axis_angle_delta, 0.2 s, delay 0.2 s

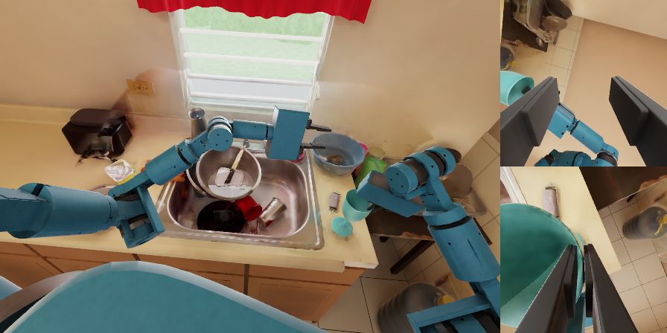R 595 -177 183, 33 5 -94, -9 -99 -8, 5. L 640 23 351, 47 -87 -17, 30 -2 95, 45. Base. Head 22 45. Camera 57 24 765, 67 25 -70, 38 -93 3

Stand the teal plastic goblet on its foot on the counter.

right position: -0.3 0.4 -0.5; rotation: -0.51 0.85 -0.13 6.9; gripper: 0.0
left rotation: -0.68 -0.55 -0.49 0.1; gripper: 4.5
base: 0.0 0.0 0.1
head: -0.1 0.0
